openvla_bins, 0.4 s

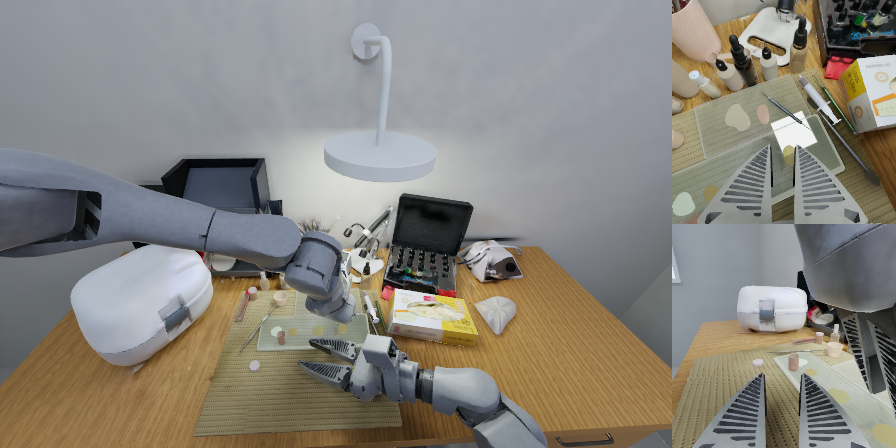R -59 296 617, -90 -2 44, 39 -51 77, 46. L 6 237 692, 11 54 84, 94 21 -26, 29. Base. Camera 637, 1 -83 -56

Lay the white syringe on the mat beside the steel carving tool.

128 128 128 128 128 128 98 164 103 148 145 82 91 60 128 128 128
